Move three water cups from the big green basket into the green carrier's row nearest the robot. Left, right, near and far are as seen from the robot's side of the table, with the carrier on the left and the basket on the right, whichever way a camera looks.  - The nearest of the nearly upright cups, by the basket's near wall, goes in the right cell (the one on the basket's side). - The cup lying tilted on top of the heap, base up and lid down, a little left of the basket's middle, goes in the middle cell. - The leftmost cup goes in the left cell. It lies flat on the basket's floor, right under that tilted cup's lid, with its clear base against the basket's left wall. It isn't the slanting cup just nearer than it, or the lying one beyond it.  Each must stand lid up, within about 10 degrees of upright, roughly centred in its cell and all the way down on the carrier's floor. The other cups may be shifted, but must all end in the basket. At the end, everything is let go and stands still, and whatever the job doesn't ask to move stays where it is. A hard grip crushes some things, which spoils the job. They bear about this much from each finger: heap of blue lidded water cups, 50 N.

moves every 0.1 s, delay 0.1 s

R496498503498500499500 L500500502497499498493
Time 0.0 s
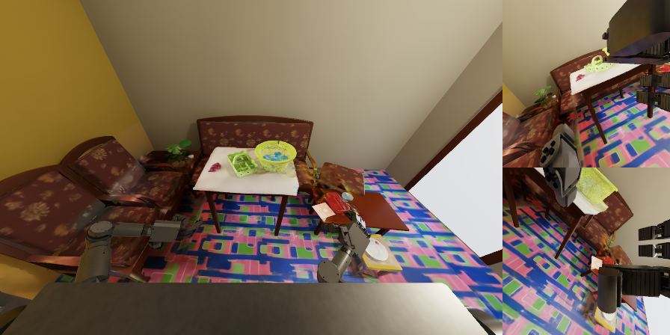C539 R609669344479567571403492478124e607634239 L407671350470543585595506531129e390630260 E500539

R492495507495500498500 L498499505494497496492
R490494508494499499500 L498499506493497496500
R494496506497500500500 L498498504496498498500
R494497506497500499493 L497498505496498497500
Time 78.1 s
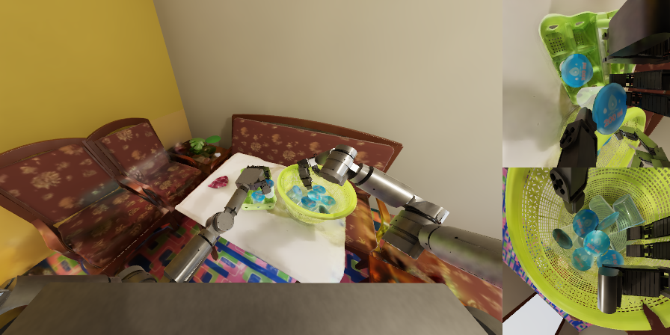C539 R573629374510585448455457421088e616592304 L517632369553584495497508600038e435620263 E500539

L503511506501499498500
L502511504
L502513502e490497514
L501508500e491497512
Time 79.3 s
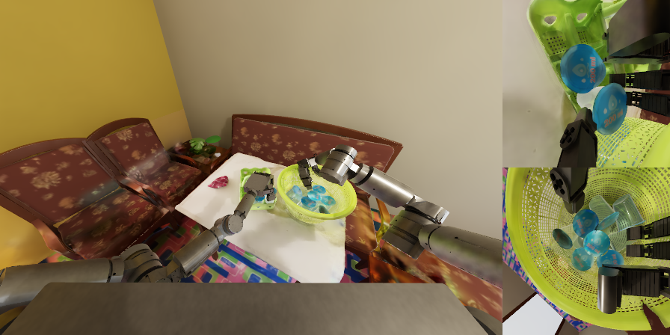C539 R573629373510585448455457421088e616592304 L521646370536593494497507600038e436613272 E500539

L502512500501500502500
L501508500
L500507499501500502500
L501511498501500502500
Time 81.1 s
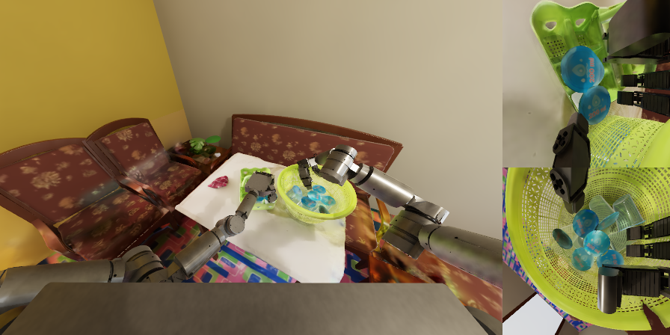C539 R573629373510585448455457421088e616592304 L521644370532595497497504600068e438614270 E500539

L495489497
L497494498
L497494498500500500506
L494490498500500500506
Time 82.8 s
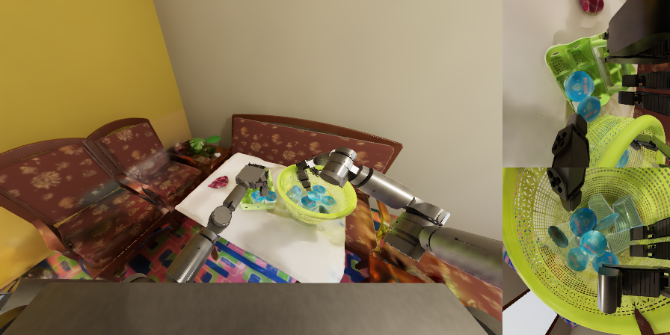C539 R572632375514585450461458418100e617593303 L512632369532595496501505600073e440618260 E500539

R501505501500498500511 L492496502500502500500
R500506501500497500511 L490494502500503500500
R500506501500497500506 L488493503500503501500
R501506501 L488493503
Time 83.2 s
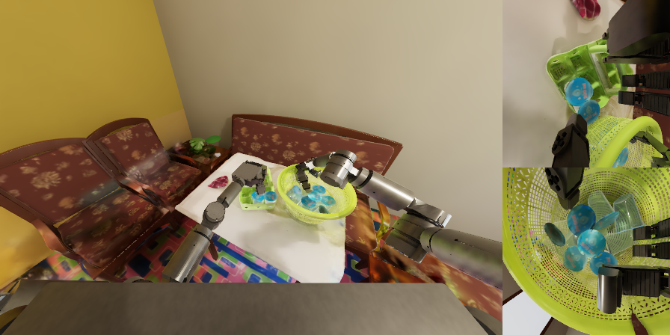C539 R572634375516585451465458416110e618594302 L508629370531595494504505600073e440618260 E500539

R501506501500498500500 L488493502500502500500
R500506501499497500500e505496500 L488494502500503500500
R500506501499497500500e505495501 L488494503500503500500
R501504501 L492496502
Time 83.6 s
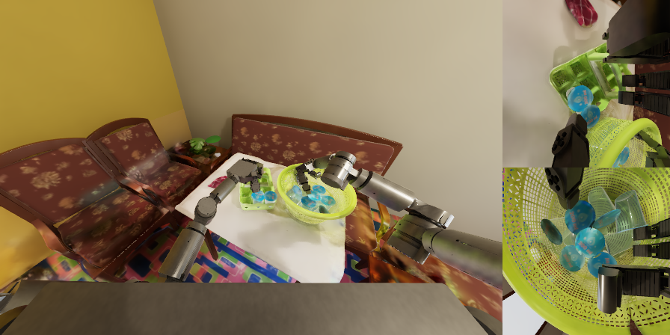C539 R572637375517585450468457416110e619594302 L503627371530595493508505600073e440619261 E500539

R501504500 L492496502500502501500
R500504499 L489495502500503501500
R500505500 L487495503500503501500
R500505500 L488495503500503500500
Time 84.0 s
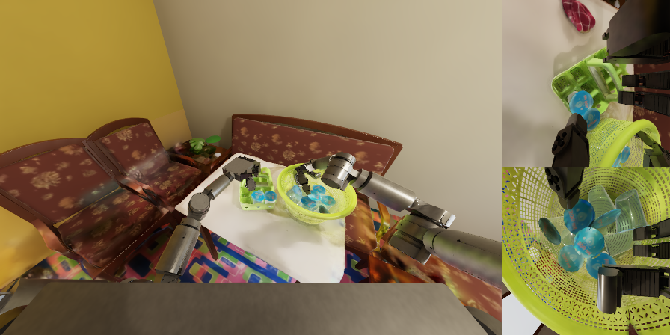C539 R572638375518585450469457415110e620594302 L499625372529595492511505599073e438619263 E500539

R499505499 L487495503500503500500
R499505499 L486497503500504501500
R499505499 L486497503500504501500
R499504500 L489497502
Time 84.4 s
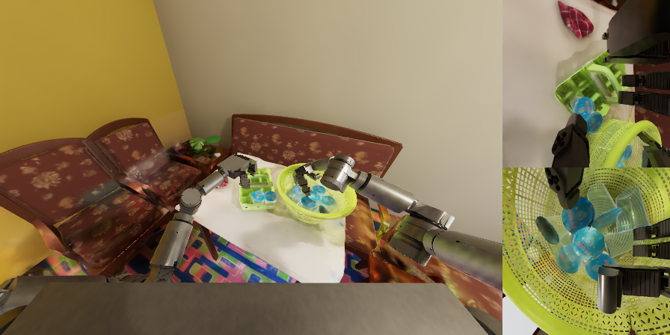C539 R572640375519585451469458415110e620595301 L493623373528595490517506598073e433620266 E500539

R498503499 L489498502500503500500
R497502498 L488498502500504500500e483503511
R496501497 L486496503500504501500
R497501498 L490498502
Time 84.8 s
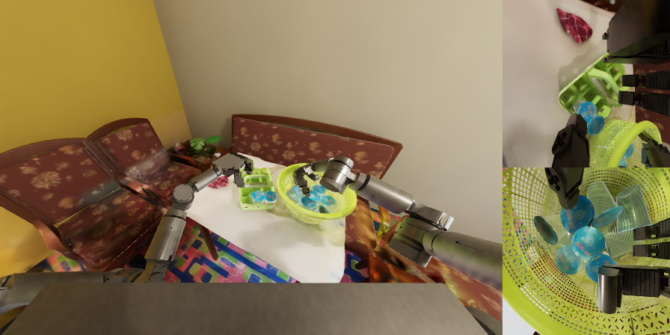C539 R572641375519585450468458415110e620596301 L488622374528595488521506598073e428621270 E500539

R497501498 L490498502501502500500
R496500497 L488497502501504500500
R496500497 L486497502500504501500
R497500498 L489497502
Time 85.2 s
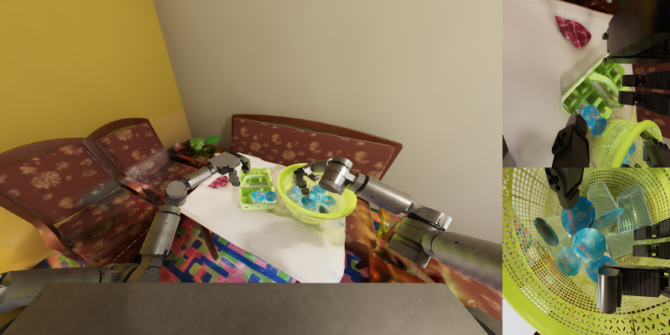C539 R572642374519585451467458415111e619596301 L484621375527596487526505596073e423622273 E500539

R496498498 L490498502500503500500
R495496497 L488497503500504500500
R495495496 L486497503500504501500
R496497497 L490497502
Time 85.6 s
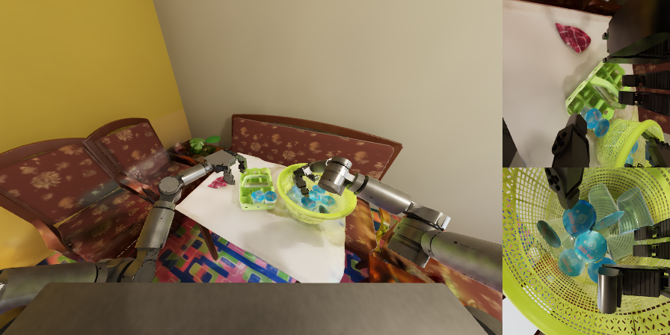C539 R570641373520585450467458415111e618596301 L479620375525596486530506595073e418621277 E500539

R496497498 L490498502500503500500
R495495497500500502500 L488498502500504500500
R494495497 L486496503500504501500
R495496497 L490497502
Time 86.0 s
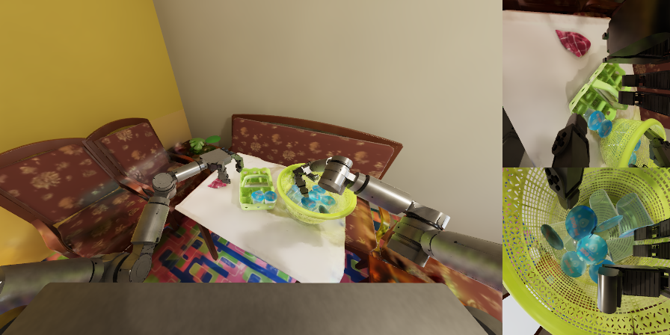C539 R569639372519585451468458415111e618596301 L474619376524596485535506593073e414620280 E500539

R495496497 L489497502500502500500
R493496496499500502500 L487497502500504500505
R492496495e494504500 L486497503500504501500
R494497496e494505499 L490498502
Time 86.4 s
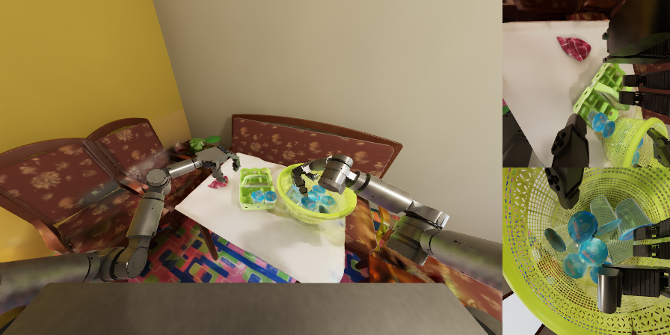C539 R567636371518585451468457415111e617595302 L469618377523596483540507592076e410618283 E500539

R494497496499501502500 L490497502500503500500
R494497495 L488497502500504500500
R493497495499500502500 L486496503500504500500
R494498496 L489497502500503501500
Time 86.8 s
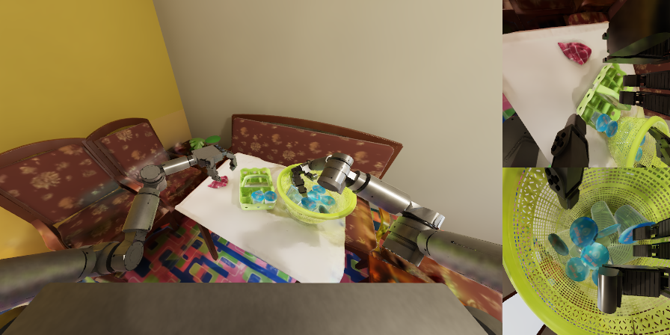C539 R565635370516585450468456416110e616596302 L464617378521596482544507590077e406616287 E500539

R494500495499500503500 L489497502500503501500
R494501493499500504500 L487497502500504500500
R494502492499500504500 L486496503500504500500
R495502494 L490497502
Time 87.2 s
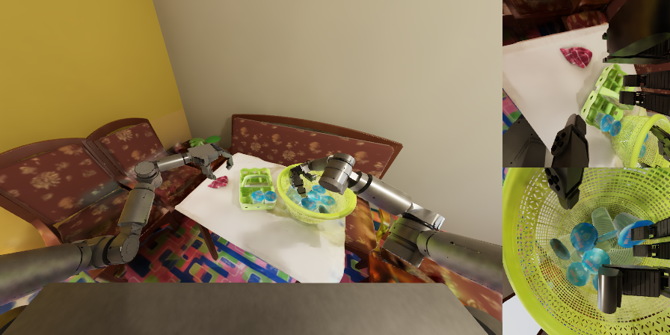C539 R562634368513585450471455416109e616597301 L459616379519596481549507587077e402613290 E500539

R495501494499500502500 L490497502500502500500
R494501493498500502500 L488498502500504501500
R494501493498500503500 L486496503500504501500
R495501494 L488496502500503500500
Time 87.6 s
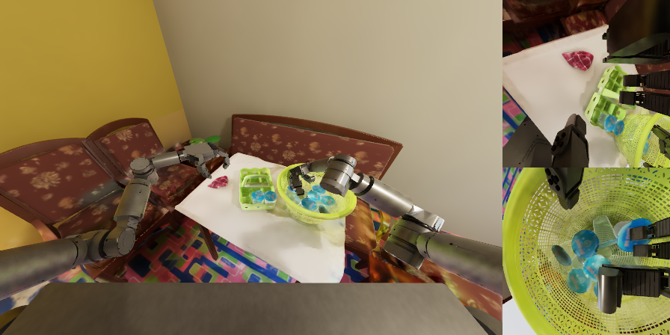C539 R559634365510585448473452416108e616598300 L454615380518596480553508585077e399610293 E500539

R496501494500500502500e496508497 L488497502500503500500
R496501493e496508496 L487497502500504500500
R495501493499501502500 L486496502500504501500
R497501495 L491497502
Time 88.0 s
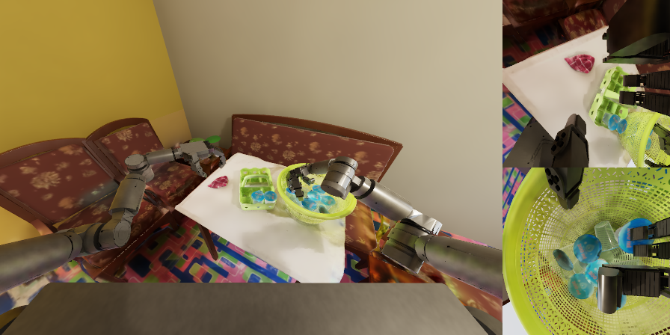C539 R558634363508585448474451417109e615601299 L449613381516596479557508582077e396605296 E500539

R497501495 L491497502500503500500
R496501494499500502500 L488497502500504500500
R496501493 L486496503500504500500
R497502494 L489497502
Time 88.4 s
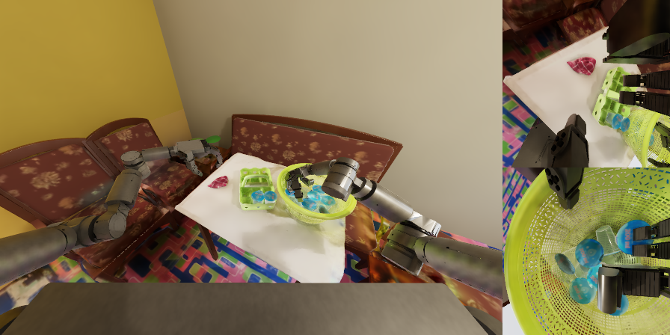C539 R556634361506585448475451417110e615602299 L445612381514596478561509579077e393601299 E500539

R498498496 L495498501
R499494497499500501500
R502491498
R505489500e500497502
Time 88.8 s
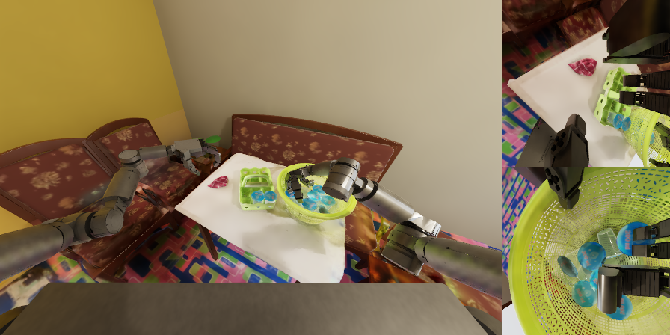C539 R556633359505584446475449418110e615602299 L443612382514596478562509578077e392598300 E500539

R503493501e499499501
R505496504
R509496507501500498500
R510495508
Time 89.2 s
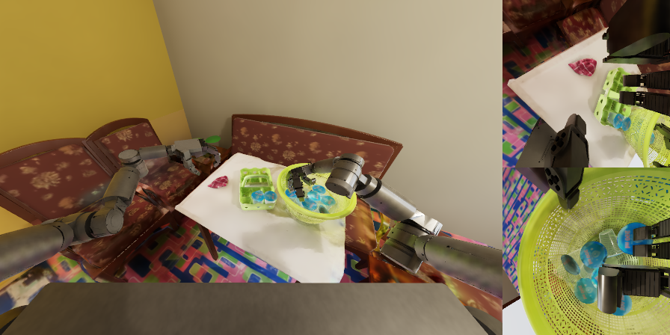C539 R557630359505584446476448418110e615601299 L443612382514596478562509578077e392598300 E500539

R510497508501500497500
R510498508501500497500
R509499508
R508499507500500498500e507490503
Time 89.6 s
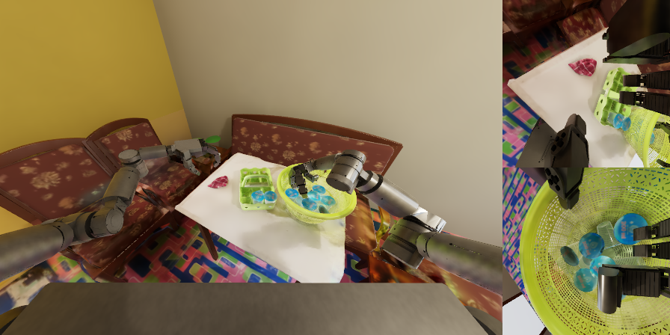C539 R561629363508585447474451417110e617598300 L443612382514596478562509578077e392598300 E500539

R507499506500500497500e507489504
R507499506
R506499505501500499500
R505499505
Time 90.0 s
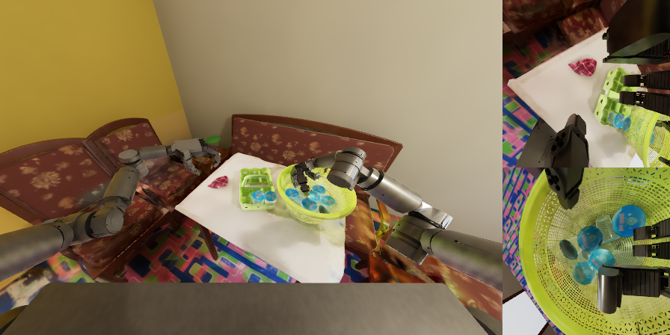C539 R564628365510585448473452417110e619595301 L443612382514596478562509578077e392598300 E500539

R505499505500500499500
R505499504
R504499503501500499500
R503499503e505493502
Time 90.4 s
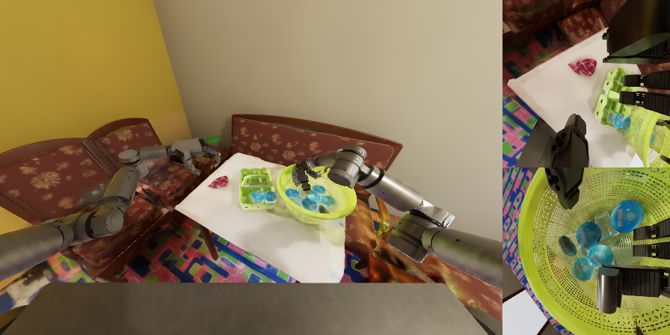C539 R566628367511585448472452417110e619594302 L443612382514596478562509578077e392598300 E500539

R503500503e505492502
R504500503500500499500
R502500502
R501499501
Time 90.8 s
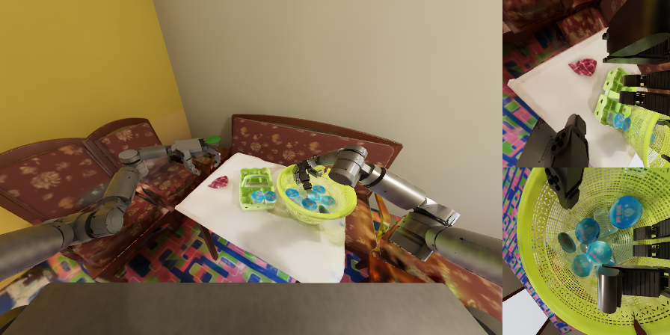C539 R567627368512585449472454416110e621592302 L443612382514596478562509578077e392598300 E500539

R501498501
R501498501
R501498501
R502498501
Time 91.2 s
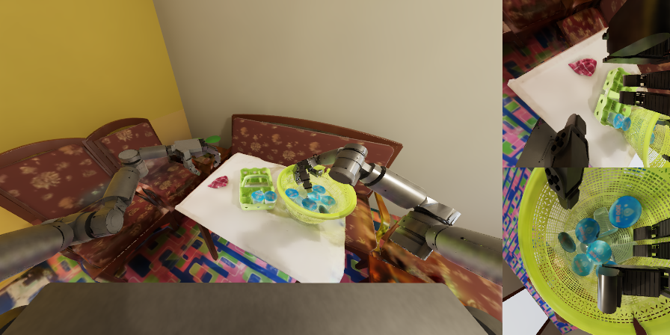C539 R568627369512585449472453416110e621591302 L443612382514596478562509578077e392598300 E500539

R501498501
R501499501
R501499501
R501499501
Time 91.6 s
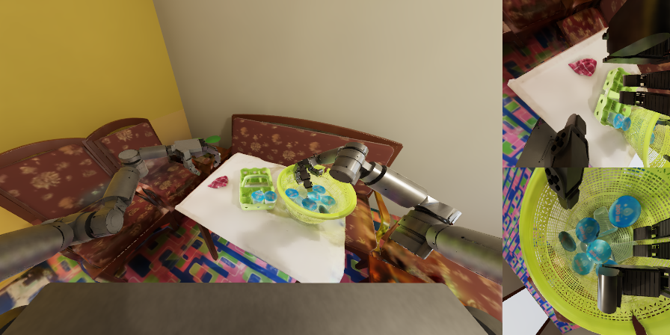C539 R568626369512585449472453416111e621590303 L443612382514596478562509578077e392598300 E500539

R501498501
R501498501e503494502
R501498501e503494502
R502499501
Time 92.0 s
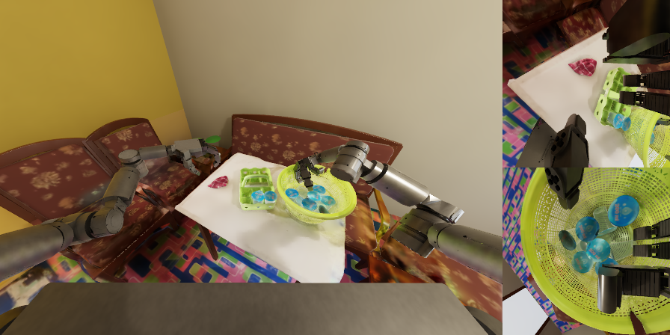C539 R569625370513585449472454416111e622589303 L443612382514596478562509578077e392598300 E500539

hold
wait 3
R497505501501501500500
R495511502503501500500
R494513501503501501500
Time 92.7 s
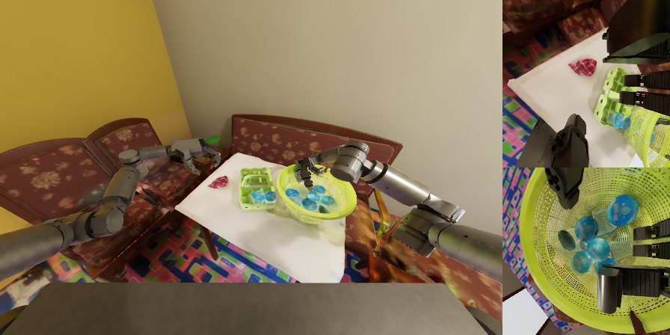C539 R569626370512586450471455416111e622590303 L443612382514596478562509578077e392598300 E500539

R494513501503501501500
R494513502503501501500
R495514502503501501500
R495514501503501501500
